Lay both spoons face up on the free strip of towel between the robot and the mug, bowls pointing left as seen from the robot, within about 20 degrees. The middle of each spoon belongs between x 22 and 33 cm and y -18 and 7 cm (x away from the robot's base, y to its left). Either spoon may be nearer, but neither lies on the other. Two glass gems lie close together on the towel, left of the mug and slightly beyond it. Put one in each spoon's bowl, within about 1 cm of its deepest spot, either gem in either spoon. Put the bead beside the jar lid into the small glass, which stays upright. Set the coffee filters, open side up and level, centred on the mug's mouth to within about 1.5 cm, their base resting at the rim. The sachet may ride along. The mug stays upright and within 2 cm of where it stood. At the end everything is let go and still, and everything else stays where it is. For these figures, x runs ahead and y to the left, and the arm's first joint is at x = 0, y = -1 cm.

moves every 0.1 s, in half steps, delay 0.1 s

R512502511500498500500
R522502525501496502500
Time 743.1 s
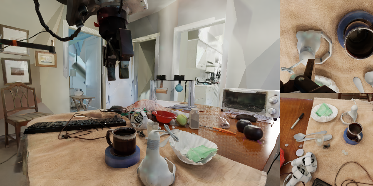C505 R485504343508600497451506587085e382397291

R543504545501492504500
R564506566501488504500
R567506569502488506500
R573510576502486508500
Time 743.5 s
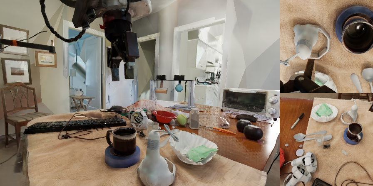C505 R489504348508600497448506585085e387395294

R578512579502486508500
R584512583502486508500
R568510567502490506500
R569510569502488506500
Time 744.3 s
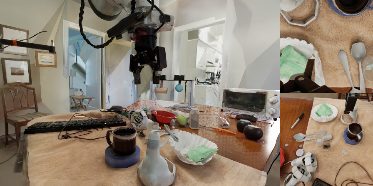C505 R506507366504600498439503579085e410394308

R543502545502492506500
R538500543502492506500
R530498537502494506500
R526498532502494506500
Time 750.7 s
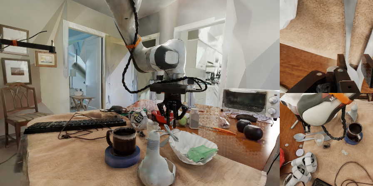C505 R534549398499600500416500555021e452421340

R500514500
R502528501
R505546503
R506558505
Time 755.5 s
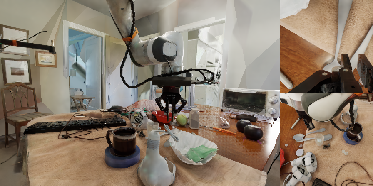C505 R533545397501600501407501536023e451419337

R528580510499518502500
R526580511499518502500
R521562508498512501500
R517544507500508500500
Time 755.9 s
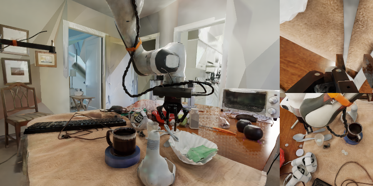C505 R535556398500600500409500542024e455424340

R514524504499506498500
R509512503
R507508502
R506508500
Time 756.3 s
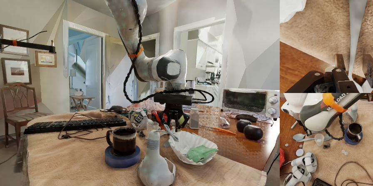C505 R536559399500600500409500542024e457427341

R504508501
R504508501
R504508501
R504506499
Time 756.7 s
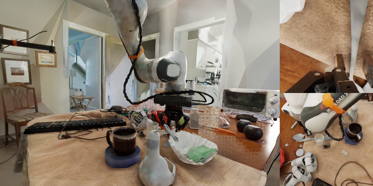C505 R536561399500600500410500543024e457428341

R504504499498502501476
R504504499498502501476
R502506499498502501479
R499506498498502501488
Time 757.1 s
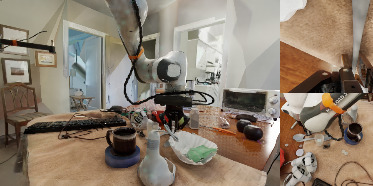C505 R537560399500600501410500543007e457428341

R499506498498502501493
R499506498498502501494
R499506498498502501494
R499506498
R499506498
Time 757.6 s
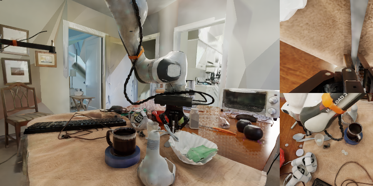C505 R537560399501600500410500543007e457428342

R499506496
R497506497
R497492497
R497478497
R494448495501496502494
R490418495501492502494
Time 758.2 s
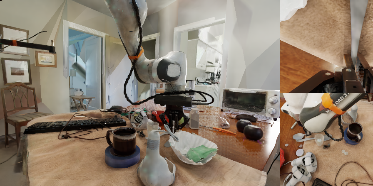C505 R537560399501600500410501543007e456427342

R481388491501480502494
R470366484501468502494
R460370479501464502494
R450384473501464502494
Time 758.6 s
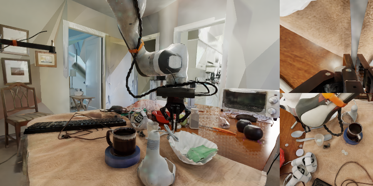C505 R537547399501600499406501533007e453422339

R447410470501470502494
R448428468501474502494
R456448472500480500494
R463458476500486500494
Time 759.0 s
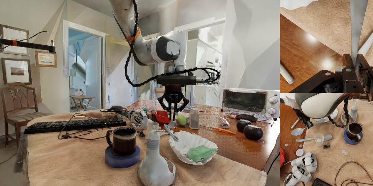C505 R534541397500600500403500525007e450417337

R471466480500490500494
R476468482500490500494
R478470484502492499494
R479468486502492499494
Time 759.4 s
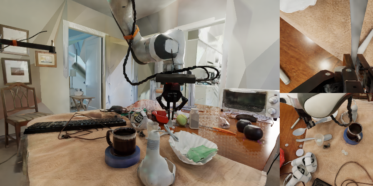C505 R533540396500600499403500523007e448416335

R481470487502494499494
R486474490
R492482494
R495492497
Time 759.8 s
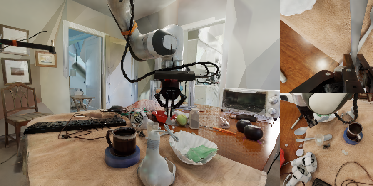C505 R530536395500600500402500521007e447413333

hold
R503506503
R506506505
R507506504
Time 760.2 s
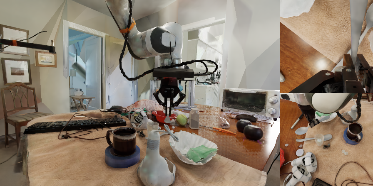C505 R529536394500600500402500521007e446412332

R507506504
R507506504
R507506504
R507506504
R508504506
R508502506
R508500506
R507500504
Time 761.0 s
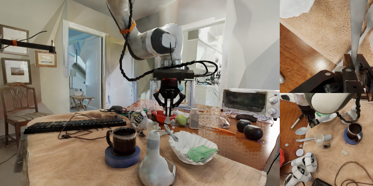C505 R530536395500600500402500521007e446413333

R505500503
hold
hold
hold
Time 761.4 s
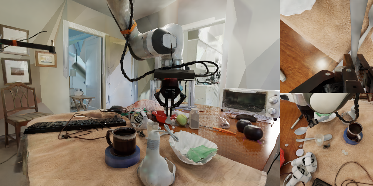C505 R530537395500600500402500521007e446413333

hold
R487494491500496500494
R474488483498494501494
R448482468498486501494
R423476452499482502494
R418474450499482502494
R407470443499480502494
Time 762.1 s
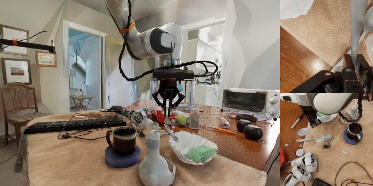C505 R525536391498600499401498514007e443410331

R400472440501478502494
R392476435501476502494
R413480447502482499494
R410484446502482499494
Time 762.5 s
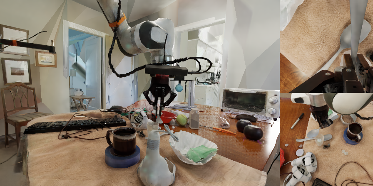C505 R515534385497600497400497505007e437405327

R406486445502482501494
R398488439501478502494
R416486450502484501494
R413486449502484501494
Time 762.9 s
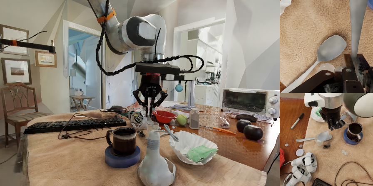C505 R505534379496600496400496496007e430401323

R408486446504482501494
R398490441505480503494
R416490452504484501494
R413490449504484501494
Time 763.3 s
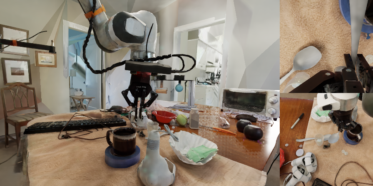C505 R495534373495600495401494487007e423397319

R409492448504482501494
R399494443504480501494
R419494454504486501494
R416498452504484501494
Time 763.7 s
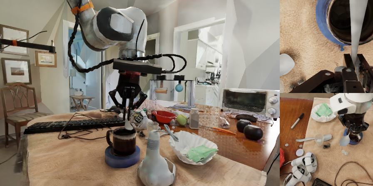C505 R485534366493600494403492479007e416395315

R412504452504482501494
R402510446504480501494
R418506458504486501494
R419514460504484501494
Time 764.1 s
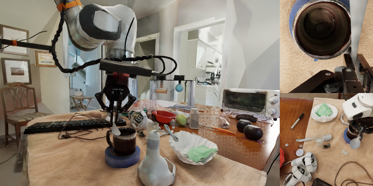C505 R476536360492599493405490471007e409394312

R419522460506482500494
R411534456504480501494
R426528464504484501494
R434540468504484501494
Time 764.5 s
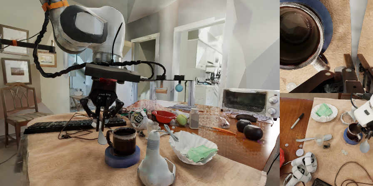C505 R467541355491599492408489463007e406393310

R444546473506484500494
R448554474507484502494
R456546478505488503494
R466546485503490503494
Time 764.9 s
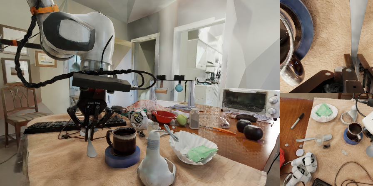C505 R461547351492599493411489455007e406393310

R476544491503494503494
R481542493502494501494
R483540493
R484530495
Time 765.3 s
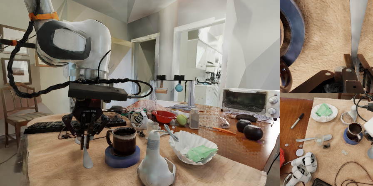C505 R459552351491599493412489453007e411394313

R486526494
R488524493
R489524493
R489520493
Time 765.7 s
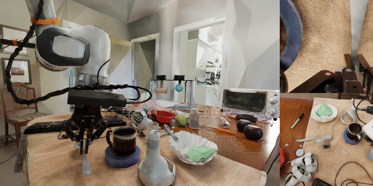C505 R459555351491599494412489453007e414395315

R491520492
R491520492
R493516492
R493512492
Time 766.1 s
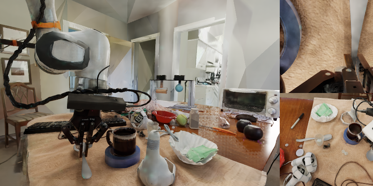C505 R458557351491599494413489452007e417395316

R494508494
R494504494
R496502493500498500514
R494502494500500500514
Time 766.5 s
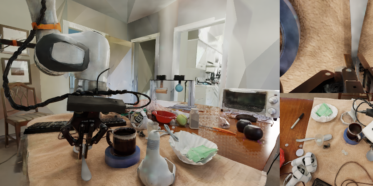C505 R458558350491599494413489452008e418396317

R494502495500500500513
R493502496
R493502498
R496500499
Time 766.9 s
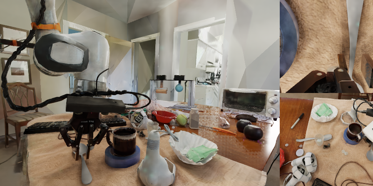C505 R458558350491599493413489452021e418396317

hold
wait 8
R502490501
R502480501
R502466501
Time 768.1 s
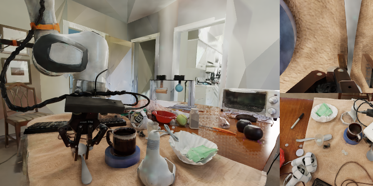C505 R458558350491599494413489452021e417395316

R500452500
R503424503498510501506
R509400508496522501506
R533384527494536502505
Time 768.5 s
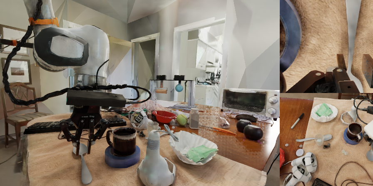C505 R459552350492599493412489454027e411394312

R554376548494546500500
R566398559494546500500
R570424564492544502500
R567450563493542504500
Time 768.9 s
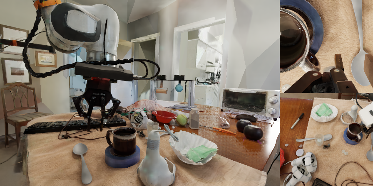C505 R469536357493600494404492473028e403393308

R569470563491540505500
R573486561489540505500
R577494562488538508500
R584502562488538508500
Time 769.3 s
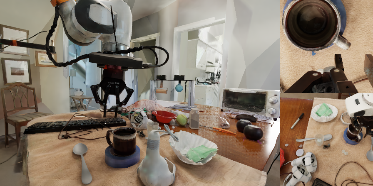C505 R478530366493600494401493492028e408394311

R586506564487538506500
R588508563487538506500
R586510564487538506500
R587510566489538505500
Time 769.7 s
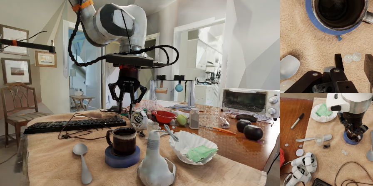C505 R490529375492599492401493510028e419396318

R587510566489538503500
R587514566489538503500
R587516566487536504500
R585518566487536506500
